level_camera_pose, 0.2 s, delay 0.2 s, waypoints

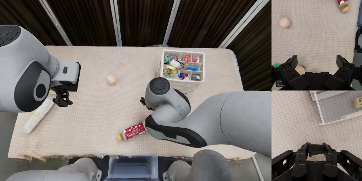R 83 779 201, 2 100 3, 92 0 -40, 31. L -261 551 208, 0 100 1, -1 1 -100, 85. Camera 860, -1 93 36, 100 1 0
R521695300502600503592500460031 L435638302500600501499501400085

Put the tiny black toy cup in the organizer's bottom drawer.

R528690304493597523598511486000
